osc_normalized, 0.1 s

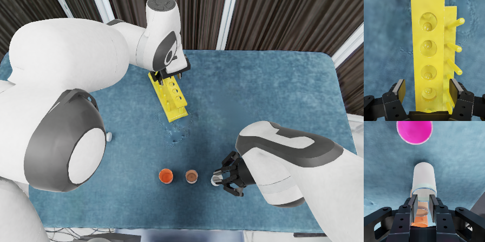R 279 -105 86, -6 59 -81, -100 -9 1, 19. L 617 88 96, 0 0 -100, -48 88 0, 60. Camera 137 -12 849, 39 5 -92, 9 -100 -2

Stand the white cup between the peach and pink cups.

[0.002, 0.000, 0.000, 0.000, 0.000, 0.000, 0.55, 0.000, 0.000, 0.000, 0.000, 0.000, 0.000, -0.41]
